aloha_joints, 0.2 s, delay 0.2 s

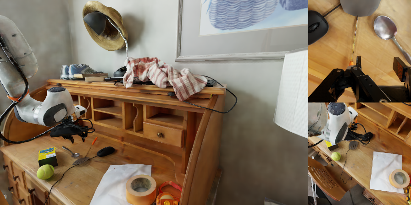R joints -21 32 31 -128 -23 178 -25, 607 171 92, 32 28 -91, -74 67 -6, 56. Camera 246 -671 478, 77 61 -20, 63 -78 0
[-0.371, 0.566, 0.539, -2.232, -0.394, 3.100, -0.435, 0.62]

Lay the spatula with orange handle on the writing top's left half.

[-0.297, 0.654, 0.459, -2.076, -0.356, 3.033, -0.368, 0.50]
